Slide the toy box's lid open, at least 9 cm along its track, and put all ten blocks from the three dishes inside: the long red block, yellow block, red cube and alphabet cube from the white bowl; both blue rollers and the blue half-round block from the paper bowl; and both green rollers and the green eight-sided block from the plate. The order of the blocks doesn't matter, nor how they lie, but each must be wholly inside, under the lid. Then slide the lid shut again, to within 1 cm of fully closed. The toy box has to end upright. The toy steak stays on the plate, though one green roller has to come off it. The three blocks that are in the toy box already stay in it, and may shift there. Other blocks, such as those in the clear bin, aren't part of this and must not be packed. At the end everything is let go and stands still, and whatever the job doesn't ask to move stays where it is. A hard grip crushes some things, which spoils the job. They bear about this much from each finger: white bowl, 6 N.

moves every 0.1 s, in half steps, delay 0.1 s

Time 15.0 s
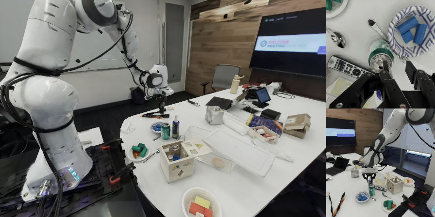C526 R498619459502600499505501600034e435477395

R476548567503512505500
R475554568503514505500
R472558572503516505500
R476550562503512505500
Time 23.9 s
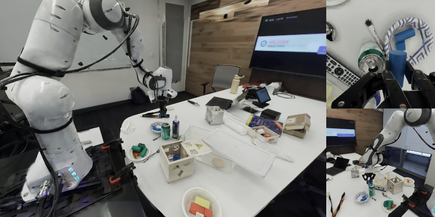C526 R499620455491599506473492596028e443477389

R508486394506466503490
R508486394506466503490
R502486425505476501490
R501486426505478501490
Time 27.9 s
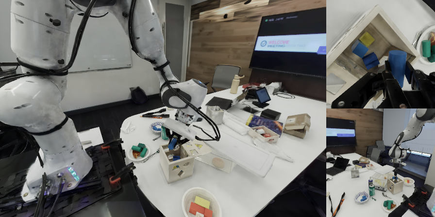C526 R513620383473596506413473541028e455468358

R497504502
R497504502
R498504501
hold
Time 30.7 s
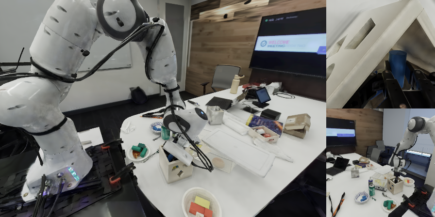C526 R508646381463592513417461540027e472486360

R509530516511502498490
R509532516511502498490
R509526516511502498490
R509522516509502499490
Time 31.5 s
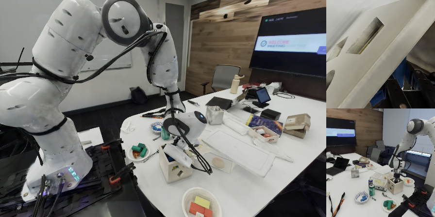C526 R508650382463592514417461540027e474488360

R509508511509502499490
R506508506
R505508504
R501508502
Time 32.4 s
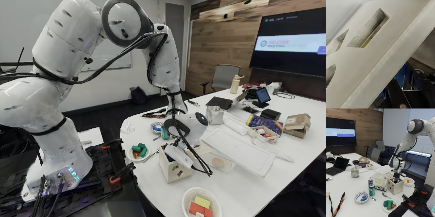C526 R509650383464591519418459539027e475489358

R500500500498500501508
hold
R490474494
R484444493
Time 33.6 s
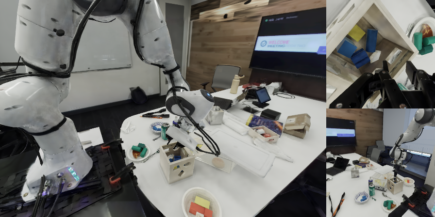C526 R511621388465591521415460535035e459471356

R441446585490472490500
R442468587491472489500
R458482555492480491500
R465488551491482489500
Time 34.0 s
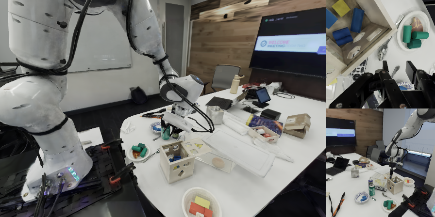C526 R505615403467593515409464522035e452467360

R467490551492480486500
R468488565492478486500
R470488552493482488500
R470490559493482488500
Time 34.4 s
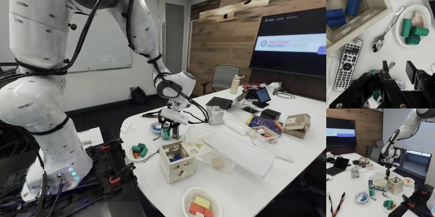C526 R501615413470595512406469512035e451467363

R473490562492480486500
R473490573493476483500
R479492559493482488500
R478494566493482488500
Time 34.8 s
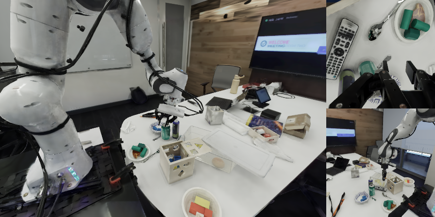C526 R498614424474596509403474502035e449467367

R482498568495480487500
R481500578494476485500
R483500563495482487500
R482506568495482487500
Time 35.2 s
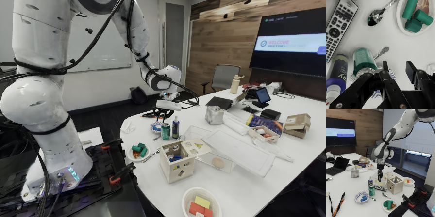C526 R495614435478597506403479491035e448468371

R483512570494480485500
R483516579495476484500
R486514564495482487500
R485522566495482487500
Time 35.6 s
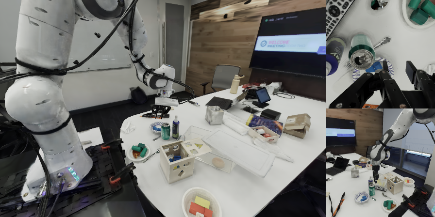C526 R492616446483598504403484479035e447471377

R486530568496480486500
R486538575495478484500
R487532561495484487500
R487542561495484487500
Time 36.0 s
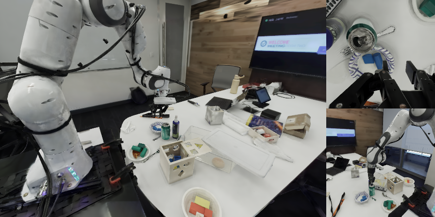C526 R489620456487599502406489469035e448475383

R491548561496482486500
R494554561497480483500
R497546550496484486500
R498544545496486486500
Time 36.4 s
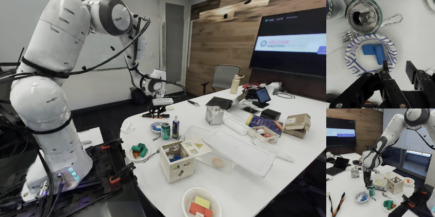C526 R486627464491600502409493460035e449481389

R503536540496488486500
R504530535496490486500
R504526530495492487500
R503520526496494489500
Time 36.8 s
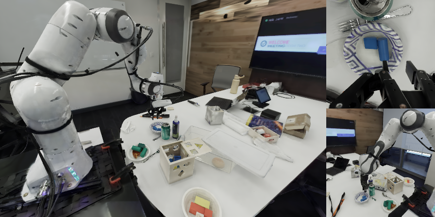C526 R485633470494600502411495454035e450486394

R505514520496494489500
R506512518496496489500
R506510515496496489500
R505508516496496489500
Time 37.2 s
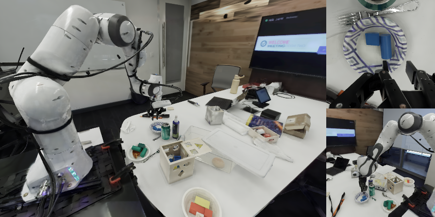C526 R484636473495600501413496451035e449489397

R505508516497496490500
R504506511497498490500
R507502508497498490500
R508498502497500490500
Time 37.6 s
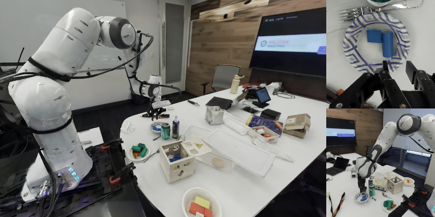C526 R484638475496600501414497450035e449491399

R507496500497500490500
R507494500497500490500
R506494499498500492500
R504494500498500492500
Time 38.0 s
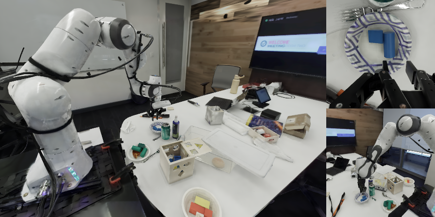C526 R484638475498600500414498449035e449491399

R502494499
R501494497
R501494497
R501494497
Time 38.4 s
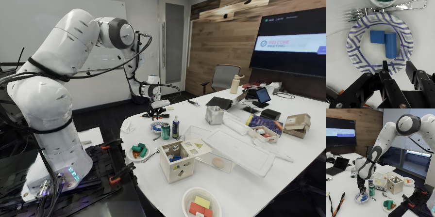C526 R484638475500600500414500449035e448491400

R501492495
R500494496
R498494497
R495498496
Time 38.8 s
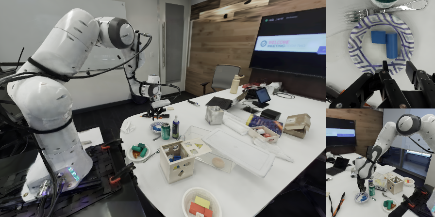C526 R485637475501600500414501449035e447491400

R494500494
R494500494
R495500496
R498498497
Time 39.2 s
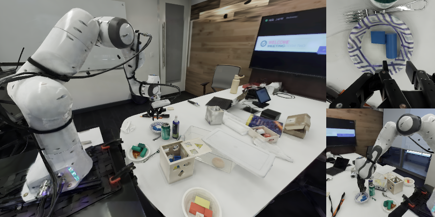C526 R485637475501600500414500449035e447491400

hold
hold
hold
hold
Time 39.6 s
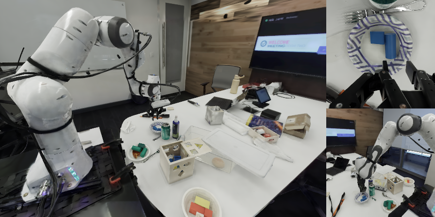C526 R485637474501600500414500449035e447491400

hold
R501532502499492503506
R504562502499484503506
R505566504501484502500
R505582509501486502500
R507584517503492501500
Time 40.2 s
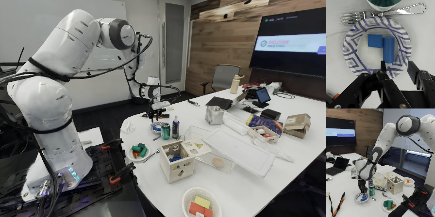C526 R484642472500600498416499445041e449493401

R507580519503494501500
R509572520504494500500
R509564520504496500500
R511548519504496500500
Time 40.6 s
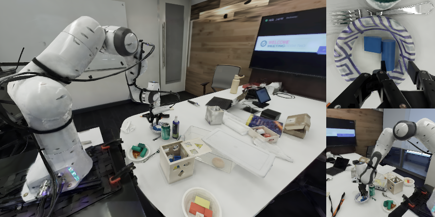C526 R483651472500600498417498444041e450499403

R513542518
R513538518
R512536516
R511538515
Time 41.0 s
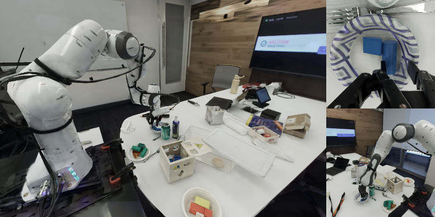C526 R483654472499600498417498444041e451502404

R511540515
R513542514
R513538514
R513532514
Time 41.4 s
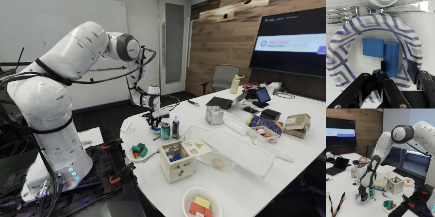C526 R483656472499600498417498444041e452504405

R513526514
R513524514
R510520510
R508516507
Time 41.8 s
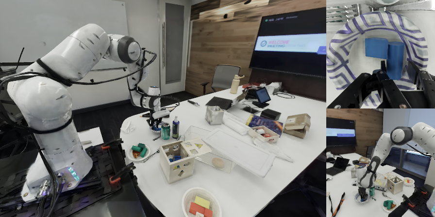C526 R484659474499600499418499443041e452506405

R505510504
hold
hold
R499494498
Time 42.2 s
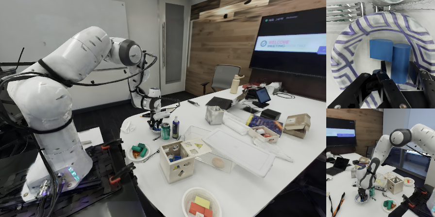C526 R485660474500600500418500443041e453508406

R499494498
R498494497
R498494497
R498494497
R498494497
R498494497
R498494497
R498494497
R498496497
R497496495
R495498496
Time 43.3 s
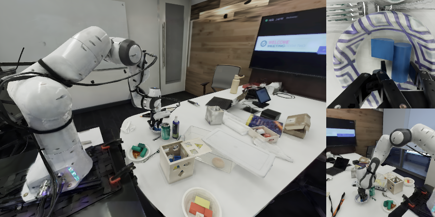C526 R485660475500600500418500443041e453508406

R495498496
R498500497
hold
hold
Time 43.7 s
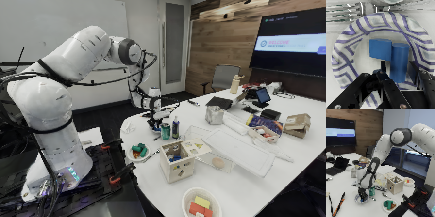C526 R485660474500600500418500443041e452507406

hold
hold
R501500502500500500460
R501500502500500500460
R501500502500500500463
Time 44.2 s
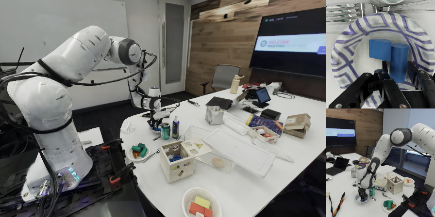C526 R485660474500600500418500443028e452507406

R501500502500500500472
R501500502500500500473
R501500502500500500473
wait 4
R501452502
R501404502500502500490
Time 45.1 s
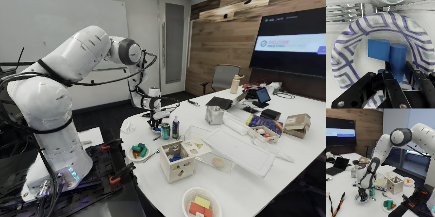C526 R485659474500600500418500443028e452505405

R497362499499512503490
R491334492499522505490
R488328475501532509490
R485332458502536511490
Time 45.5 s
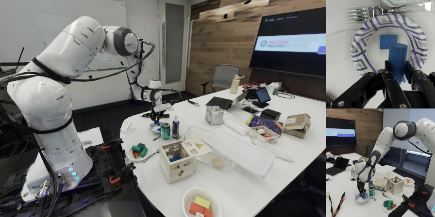C526 R488639476501600500415501448028e449494400

R490366439503542512490
R494400427503544512490
R498434418504550514490
R499458415504554514490
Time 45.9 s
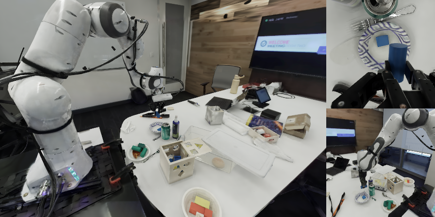C526 R490621469498600502406499466028e445480391

R503476410504556514490
R508484407504556514490
R514490404505556513490
R518494404506556510490
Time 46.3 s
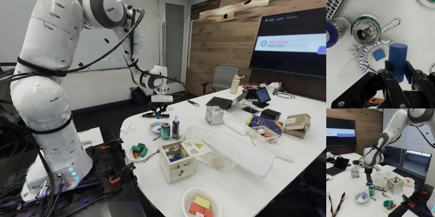C526 R492618456492600503401492492028e445474384

R513496427506544506490
R513498427506542506490
R515498426506544506490
R513496439506538506490
